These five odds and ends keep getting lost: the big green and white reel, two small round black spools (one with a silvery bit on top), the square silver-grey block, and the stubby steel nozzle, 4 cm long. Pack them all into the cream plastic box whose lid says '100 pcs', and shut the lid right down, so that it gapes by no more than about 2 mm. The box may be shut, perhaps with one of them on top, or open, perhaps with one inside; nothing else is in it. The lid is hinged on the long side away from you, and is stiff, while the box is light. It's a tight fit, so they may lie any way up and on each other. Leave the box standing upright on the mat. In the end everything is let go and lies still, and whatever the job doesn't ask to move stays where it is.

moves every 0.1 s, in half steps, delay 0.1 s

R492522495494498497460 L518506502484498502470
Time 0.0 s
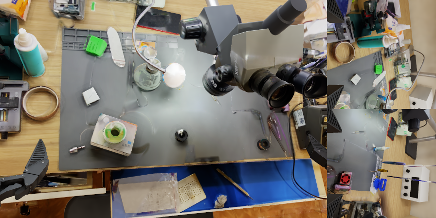C568 R633637291473559576595501533108e638585156 L464638279515558580598501481108e479596149

R483544492489494495460 L534512504467498504469
R469576486481490492460e570484526 L561504513463500510473e399588607
R462598482477488491466e586490542 L567508516465500510485e399616662
R468568482482490496483 L545498515475502509500e395568647
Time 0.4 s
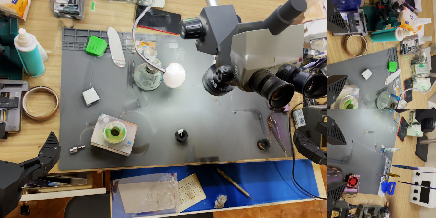C568 R630648289474567570593499536068e645585159 L473642279512575565599498484079e467604159

R474558485484492496491 L558510519473500511500e342480631
R473568487485490492500 L585526516464496512500e305416645
R473562489487490494500 L622546510457494509500e302396683
R479544494488494497500 L639568496447488508500e325398732
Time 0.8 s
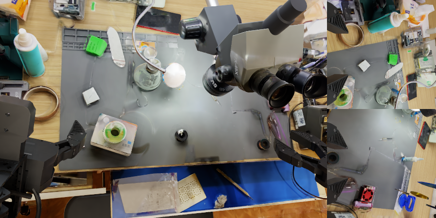C568 R625661286473576560591500541056e654586165 L484641286511578561598500482078e450608178

R488526497492496497500 L633590477438484511500e381438748
R490514499e518502516 L613606462434482517500e460496733
R496508500e515494510 L577598462441482522500e499518689
R498504498 L558584466451486523500e504504665
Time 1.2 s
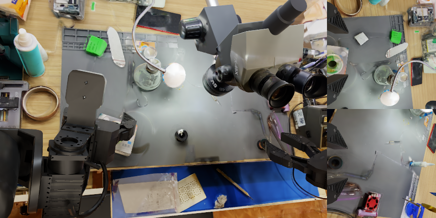C568 R623666285473578556590500543056e657589169 L506646290513587548599493486078e435603205

L539562474466492520500e502492627
L522540484478498516500e500484589
L511518495493502507500
hold
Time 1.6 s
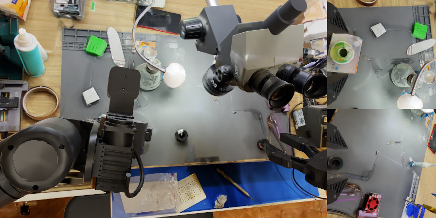C568 R623666285473579556590500544056e658588170 L514655286503595531600500491078e435603225

hold
hold
hold
R500520500500500498488 L496518500500500500488
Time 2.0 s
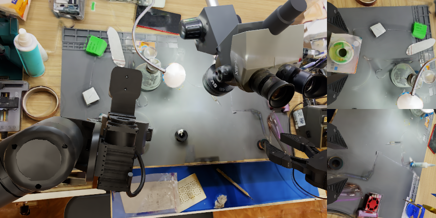C568 R623666285473579555590500544056e658588170 L514655286503595531600500491078e435603225

R500538500500500498488 L496538500500500500488
R496542498498500500490 L494544495498500500490
R496534500 L497538494e494490501
R498522502 L498526498e491486509
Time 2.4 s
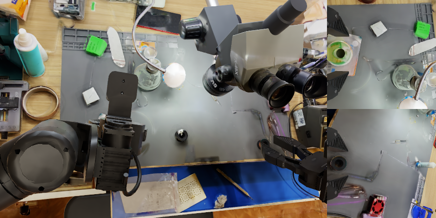C568 R623673285474579555590500543045e658589171 L513661286503595532600500491067e435603224

R500516502 L498516500
R500508502502500500477 L500508500500500502477
R500502502502500500477 L498504500500498502477
R500500500500500500482 L500502500500500500482
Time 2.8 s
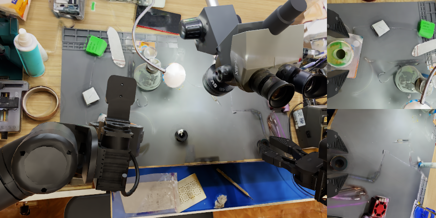C568 R622675285473579556590500544028e658590172 L513664286502595531600500492050e434601225

R500500500500500500493 L500502500500500500493e495490506
R500500500500500500494 L500500500500500500494e495490508
R500500500500500500494 L500502500500500500494
R500500498500500500494 L500502498500500500494
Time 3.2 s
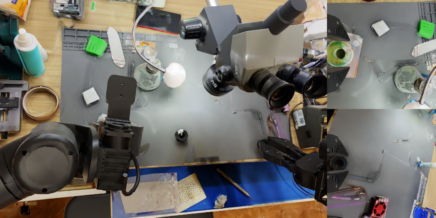C568 R622675285473579556590500544027e658590172 L513664286502595531600500492050e434600225

R500500500500500500505 L500500498500500500504
hold
hold
R490480499500498500500 L488478503
R480458500500496500500 L473454507
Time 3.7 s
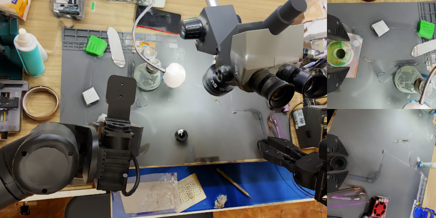C568 R622675285473579555590500544027e659590172 L513664286502595531600500492050e433599225

R433466505500486500500 L435448525
R395488506500476500500 L403456535
R366496509502470502500 L397512535
R364498509502470502500 L412562530
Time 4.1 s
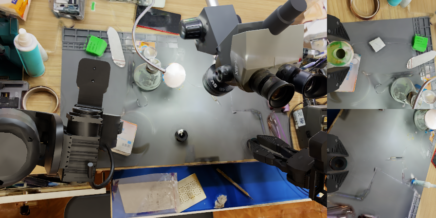C568 R608671285468580551585500553027e661594178 L499657290504595531600499491049e425585223

R366496509502472502500 L441572509
R372496510502474502500 L459552503
R402494511504480502500 L479540504
R432494511504484500500 L484538502
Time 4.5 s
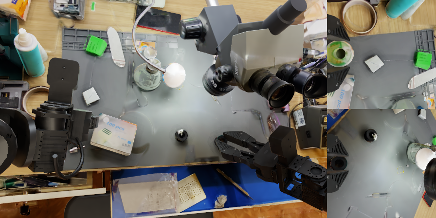C568 R583672285458579545574501567027e661605192 L489668293503595532600500492049e423580220

R463510504500490498500 L494530499
R475518503 L498520500
R490520503 L502510500500502500514
R494514501e507496507 L500504500500502500512
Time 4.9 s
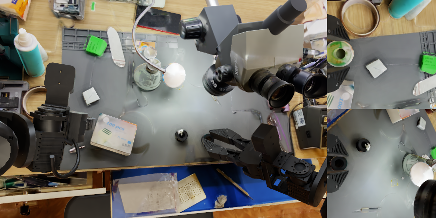C568 R576674286456579542570500572027e660610199 L487673293502595531600500491050e424582220

R498506504502500502514e509494505 L500500500500500500510
R500504502502498500512
R502502500500500500509
hold
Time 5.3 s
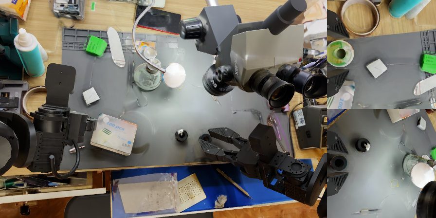C568 R575675286456579543570500572036e660610200 L487674293502595531600500491060e424582220

hold
hold
R498478502 L506476499
R496456502502498500500 L510452497498502498500
R468432519509490513540 L550452485501512494540
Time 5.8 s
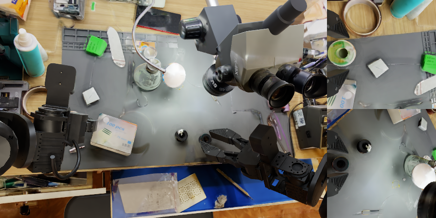C568 R575672285455579542569501572037e661610201 L488670292503595530600499491061e424583220

R445428526514482522540 L584464471501518492540
R425452522519476526540 L603496457499520488540
R408478510519472530536 L597520461499518490522
R401522485515472528524 L570528466497514492510
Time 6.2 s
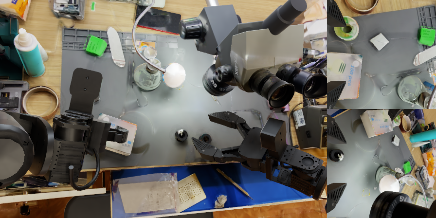C568 R562661290438566543559503581080e663609203 L503667287511595530598495481102e425586221

R400540479515474528515 L551520476499510494500
R397550468513472530505 L525510489500506498500e513528495
R396548474515472530500 L517508488
R408544480515476526500 L506502499
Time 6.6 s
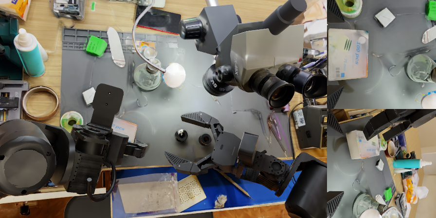C568 R539668285416543533538503592100e657614207 L513671282516595528596491475108e429594221

R417538485514480522500
R441526491508486515500
R458518495505490511500
R474508499503494508500
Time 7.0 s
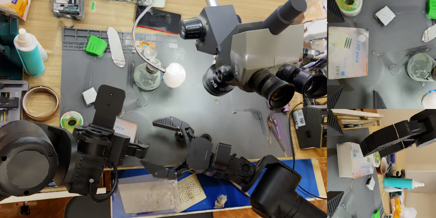C568 R528673282409531526528501596100e648621211 L513671282516595528596491475108e429595221

R482506498504496504500
R490502499
R494500499
hold
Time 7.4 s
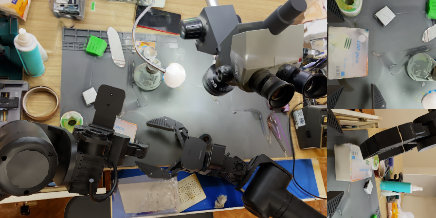C568 R525675282407528525526500597100e645623212 L513671282516595528596491475108e429595221

R498496502
R498496502
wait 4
R490504501500500502492 L500506500
R479508504500500500492 L500512500
R473510505498500500485 L500510498
R475506509500500500489 L500504496
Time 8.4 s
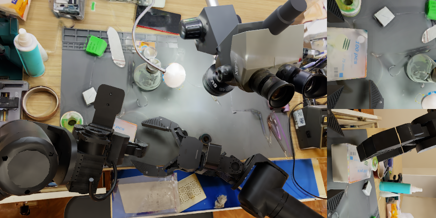C568 R522675282407527524525500597094e643624213 L512672283516595528596491475108e430595221

R485504506500500500473
R496502502500500498477
R502504500498500498483
R502504500498500500489
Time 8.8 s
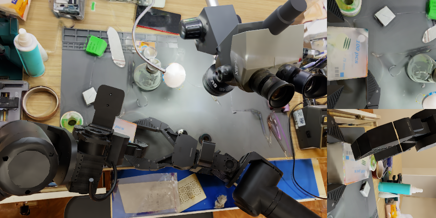C568 R519675283407527524525500597076e641625214 L513672283516595528596491475108e430595221

R502504500500500500489
R504504500500500498489
R502504500
R502506500
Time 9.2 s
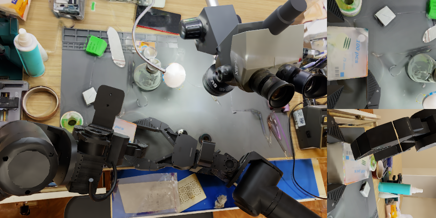C568 R519675283407527524525500597076e641625214 L513672283516595528596491475108e430595221

R502510500498500498490
R502516500499500494490
R502516498499500494490
R502514498
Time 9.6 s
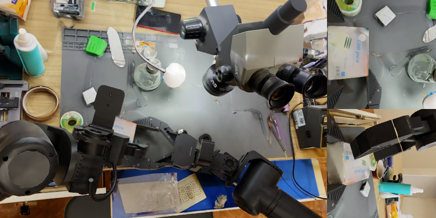C568 R519675284407528524525500597076e641625214 L513672283516595528596491475108e430595221

R504514496
R504514496
R504514496
R504514496
R504514496
R504514496
R504514496 L498510502
R504514496 L498522504500498500500
R504514496 L502520500
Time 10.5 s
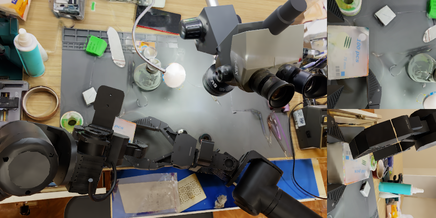C568 R519675284407528524525500597076e641625214 L512673283516595528596491475108e430595221

R504514496 L510512497
R504514496 L506512499
R504514496 L500516502
R504514496 L500512500498500498495
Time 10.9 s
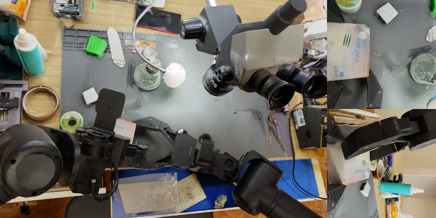C568 R519675284407528524525500597076e641625214 L513676283516595528596491475108e431597221

R504512496 L500504500500500500495
R504514496 L500500500500500500495
R504514496 L502500500500500500494
R504512496 L502500500500500498494
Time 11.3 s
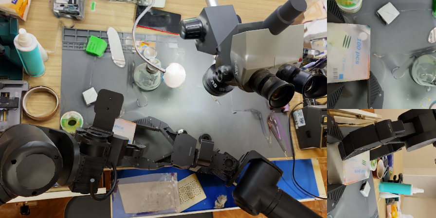C568 R519675284407528524525500597076e641625214 L513677283516595528597491475105e431598220

R504512496 L504500500500500498495
R504514496 L504500498500500500494
R504514496 L504500498500500500507
R504512496 L504498498
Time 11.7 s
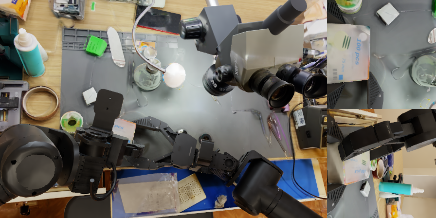C568 R519675284407528524525500597076e641625214 L512677283515595528597492476103e431597220

R504512496 L504498498
R504514496 L504496498497500492500
R504514496 L502494500496500485500
R504512496 L502494500494500481500
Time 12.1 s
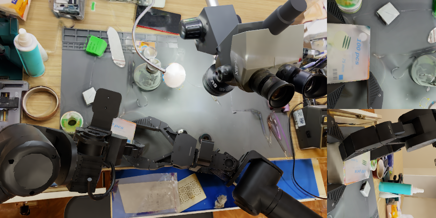C568 R519675284407528524525500597076e641625214 L513677283520594527596486476104e430595220

R504512496 L504494500494500479500
R504514496 L504494500496500479500
R504514496 L504494498496498481507
R504514496 L502498498495498489500
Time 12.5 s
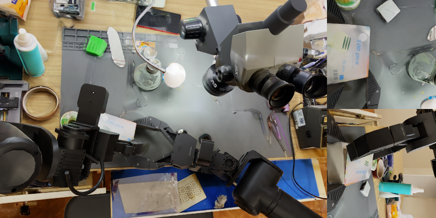C568 R519675284407528524525500597076e641625214 L514676283532592525593474476106e427591219

R504514496
R504514496 L502500498498500498507
R504514496
R504514496
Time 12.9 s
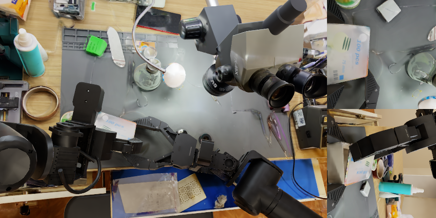C568 R519675284407528524525500597076e641625214 L514675283535591524593470477107e427590218

R504514496
R504514496
R504514496
R504514496 L500500498500500500514
R504514496
R504514496 L492492481510500519500
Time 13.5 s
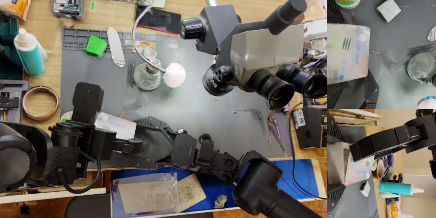C568 R519675284407528524525500597076e641625214 L514675283535591524593470477108e427590218

R504514496 L482482466522498539500
R504514498 L479484453526500537500
R504512498 L481490454525500529500
R504512498 L480488460519500514460
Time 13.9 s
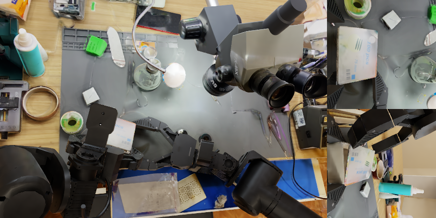C568 R518675283407528524525500597076e640625214 L509673277511591540597499476108e425587215

R504512498 L488480464510500501460
R506512499 L480490482506500501460
R506512499 L485500488506500499467
R504512498 L488502503504500500483
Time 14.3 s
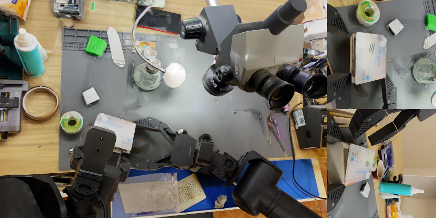C568 R518675283407528524525500597076e640625214 L507671272512589545597500476069e423581212

R504512498 L493502507500500502491
R504512498 L494498513
R506512499 L492498513
R506512499 L495498509
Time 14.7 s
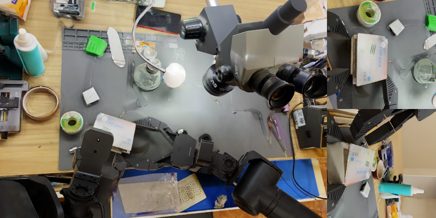C568 R518675283407528524525500597076e640625214 L506671272512589545597499475057e423580212

R504512498 L495498509
R504512498 L495498508
R504512498 L493498507
R506512499 L495498506
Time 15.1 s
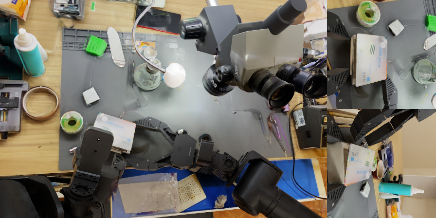C568 R518675283407528524525500597076e640625214 L506671272512589545597500475057e423580212

R506512499 L497498506
R504512498 L498500504
R504512498
R504512498
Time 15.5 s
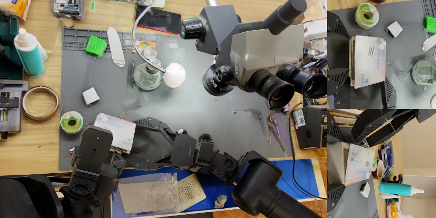C568 R518675283407528524525500597076e640625214 L505671273511588546597500476057e423580212

R506512499
R506512499 L503500508
R504512498 L506500517
R504512498 L504498519
R504512498 L500498514
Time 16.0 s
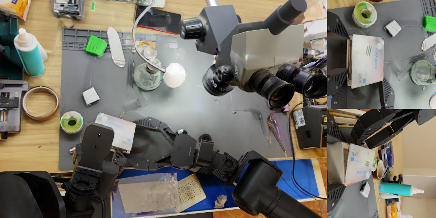C568 R518675283407528524525500597076e640625214 L506671275511588545597500476057e423582213

R506512499 L499496506
R506512499 L500494504
R504512498 L501484506
R504512498 L503474510
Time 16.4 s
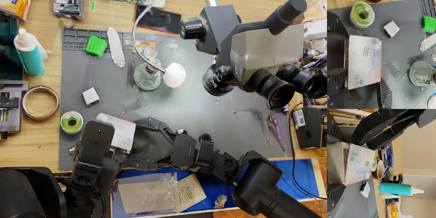C568 R518675283407528524525500597076e640625214 L506671276511589545597500476057e423582213

R504512498 L506466519
R504512498 L507462523
R504512498 L509460531
R504512498 L510462533
